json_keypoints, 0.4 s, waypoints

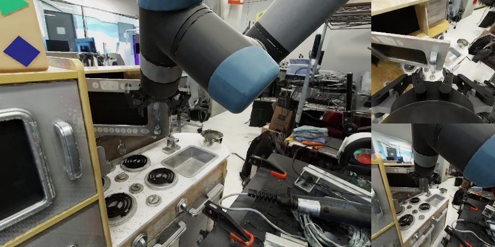R 542 116 339, 57 -38 -73, -59 -81 -3, 58. Camera 198 403 473, 61 -71 -35, -75 -66 3
{"arm": {"points": [473.3, 162.2, 426.1, 564.4, 147.6, 340.2, 518.8, 84.8, 337.5]}}

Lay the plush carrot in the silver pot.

{"arm": {"points": [445.7, 170.3, 436.3, 536.6, 164.6, 349.0, 488.8, 103.7, 338.2]}}
